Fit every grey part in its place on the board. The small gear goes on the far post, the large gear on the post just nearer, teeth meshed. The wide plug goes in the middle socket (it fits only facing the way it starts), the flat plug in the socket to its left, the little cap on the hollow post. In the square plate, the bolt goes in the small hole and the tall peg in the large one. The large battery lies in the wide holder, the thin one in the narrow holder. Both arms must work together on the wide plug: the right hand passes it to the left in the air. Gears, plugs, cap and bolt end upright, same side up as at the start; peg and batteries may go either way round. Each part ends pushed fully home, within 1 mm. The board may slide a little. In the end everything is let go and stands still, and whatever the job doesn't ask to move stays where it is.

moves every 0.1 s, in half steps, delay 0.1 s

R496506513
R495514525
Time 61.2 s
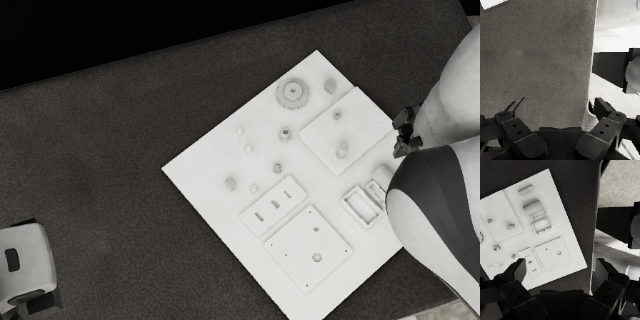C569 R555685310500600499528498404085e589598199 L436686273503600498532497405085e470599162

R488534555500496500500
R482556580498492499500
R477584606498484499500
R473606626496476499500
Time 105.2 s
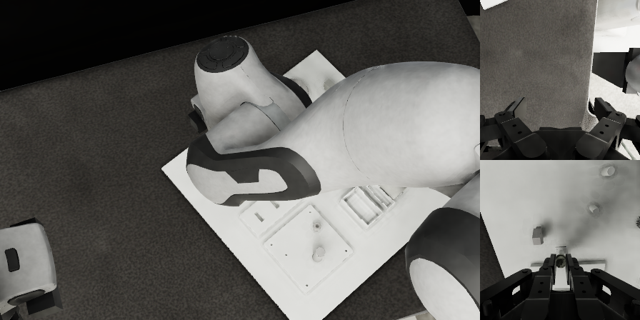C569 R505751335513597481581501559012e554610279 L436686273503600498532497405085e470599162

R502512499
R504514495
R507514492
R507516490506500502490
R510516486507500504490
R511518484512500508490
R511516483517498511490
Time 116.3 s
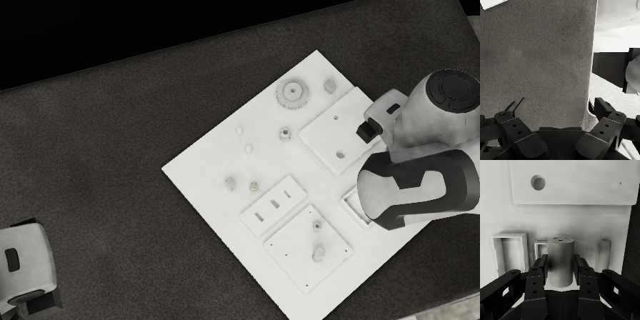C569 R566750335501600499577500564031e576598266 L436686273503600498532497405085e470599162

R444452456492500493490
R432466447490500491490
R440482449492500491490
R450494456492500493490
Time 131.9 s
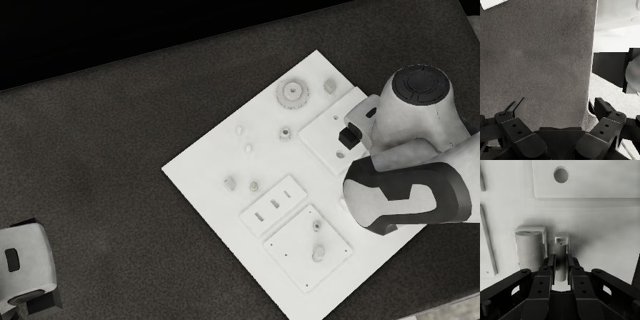C569 R561750330508599491577500563013e574598265 L436686273503600498532497405085e470599162

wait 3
R499510502
R499518502
R499522502
R499524502
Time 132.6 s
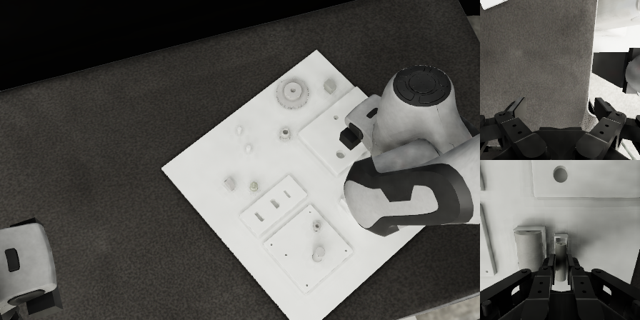C569 R561751330508599492577499564013e574598265 L436686273503600498532497405085e470599162

R496524505
R495522509
R494518513
R491516516
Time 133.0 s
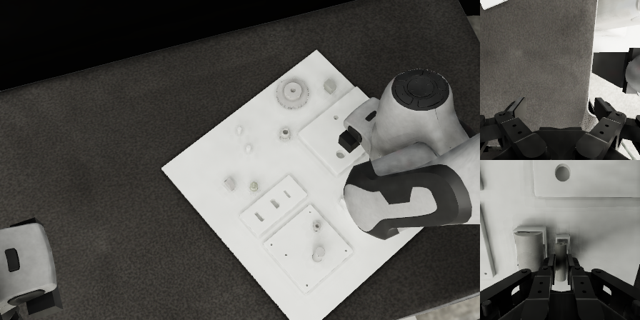C569 R561752330507599492577499564013e574599266 L436686273503600498532497405085e470599162

R488516519
R487516523
R487516521501500502490
R488518519505500506490
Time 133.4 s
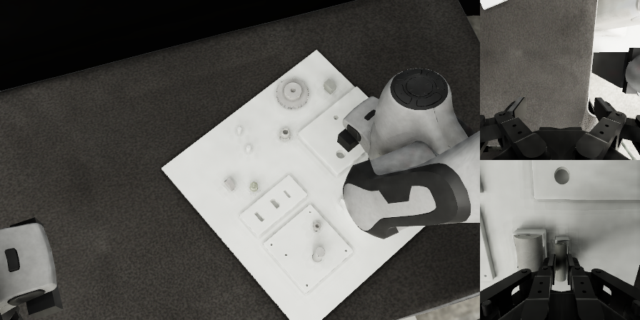C569 R560752331507599493577499564013e574599267 L436686273503600498532497405085e470599162

R492518512508500509490
R495518511511500512490
R496516507512500514490
R496514505514500515490
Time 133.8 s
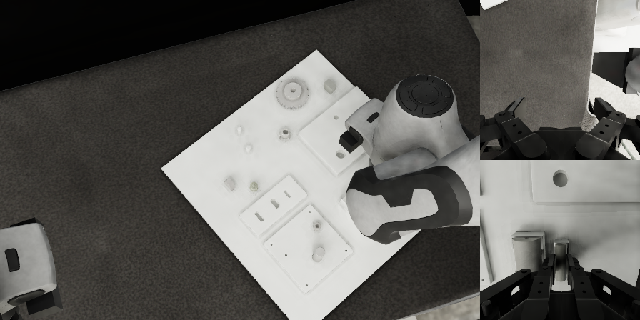C569 R561753331504600497577499563013e575599267 L436686273503600498532497405085e470599162

R496514507511500512490
R496514507506498508490
R494512507
R494512507
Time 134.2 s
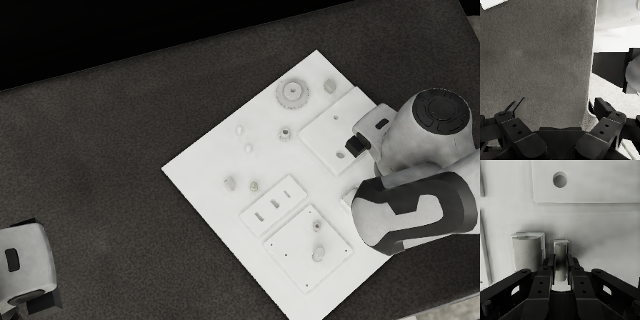C569 R561753331500600502578499563013e576599267 L436686273503600498532497405085e470599162

R494512507
R494512507
R494512507
R494512507
R497508503499500502514
R500502500500500500508
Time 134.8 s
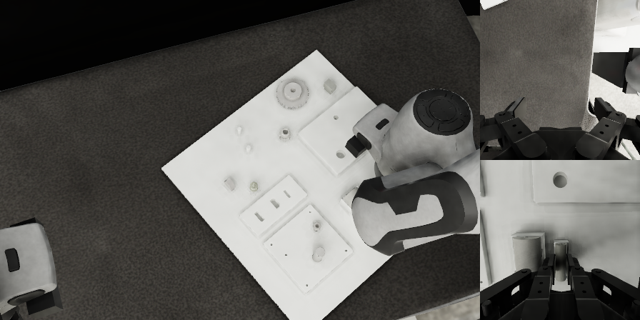C569 R561753331500600502577499563013e576599267 L436686273503600498532497405085e470599162

R500500500500500500508
R501498498
R501492498498500499500
R502486499496500501500
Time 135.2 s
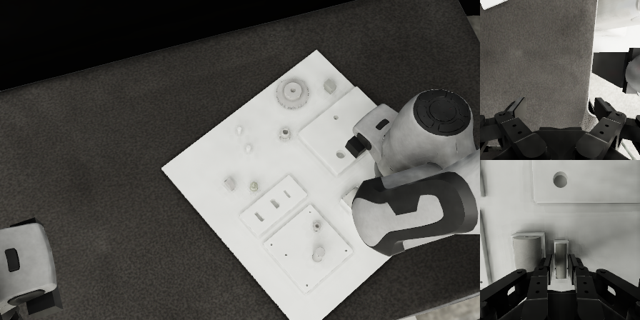C569 R561753331500600502577499563021e576599266 L436686273503600498532497405085e470599162

R502484499
R503484497
R501488496494498498482
R502492494494498498482
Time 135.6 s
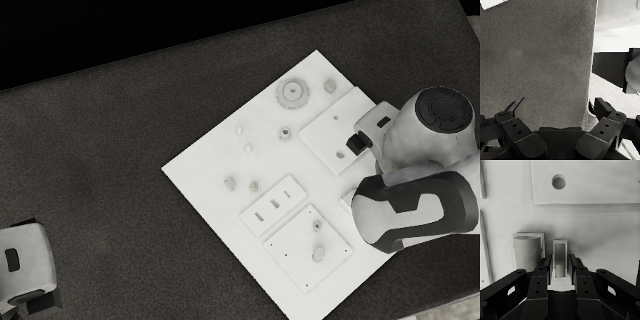C569 R561752331500600502578499563018e576598265 L436686273503600498532497405085e470599162

R502498494496498501485
R501502496496498501495
R501510496
R501516496
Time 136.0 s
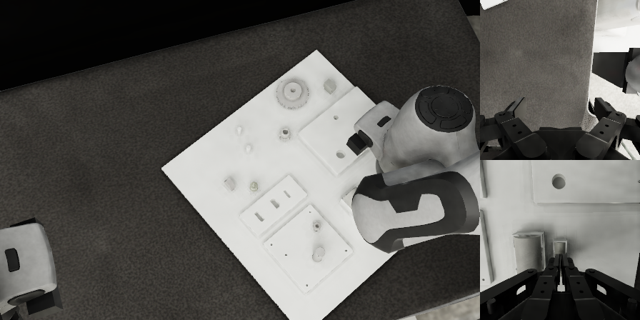C569 R561752331500600502578499563003e576598265 L436686273503600498532497405085e470599162

R501522496
R501528498
R500526500
R501522502
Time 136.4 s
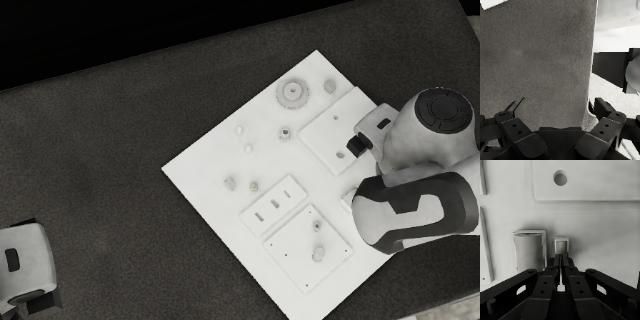C569 R561753330500600501578499563003e576598266 L436686273503600498532497405085e470599162

R501518504
R501518504
R501518504
R501518504
R501518504
R501518504
R501518504
R499498504
R499478504
R483458516498496499514
R464440529498494499500
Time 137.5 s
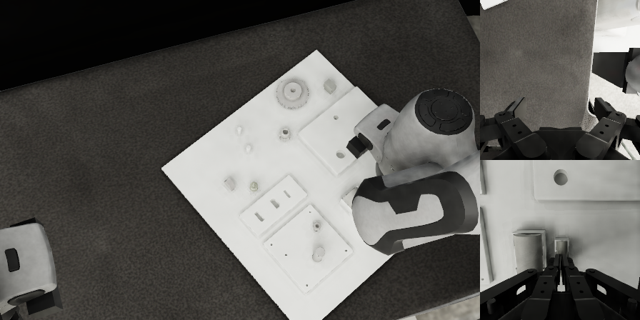C569 R561752331500600501577499564006e576598265 L436686273503600498532497405085e470599162

R425432557496490499509
R392432576498484499500
R364448593496482501507
R349464601496482501509
